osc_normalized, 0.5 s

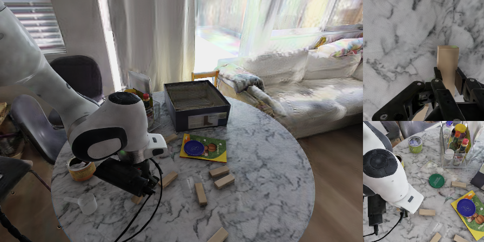R 491 -174 34, 0 0 -100, -15 99 0, 24. Camera 235 -503 592, 67 46 -58, 57 -82 1

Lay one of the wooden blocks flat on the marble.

[0.015, 0.000, -0.078, 0.000, 0.000, 0.000, 1.00]
